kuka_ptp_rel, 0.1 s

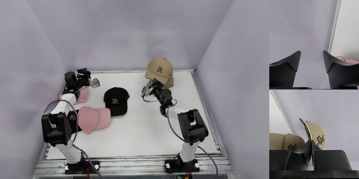R joints 16 106 52 56 -9 -73, 516 -160 206, 90 43 3, 10 -28 95, 5. L joints 5 106 79 8 28 89, 569 314 228, 87 -38 -30, -35 -5 -94, 60. Camera -92 -18 985, 56 0 -83, -2 -100 -1

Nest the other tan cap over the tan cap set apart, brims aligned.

R: PTP_REL {A1 0.49, A2 2.19, A3 0.51, A4 -0.37, A5 2.71, A6 -1.28}
R: GRIP(0.5)
L: GRIP(60.5)
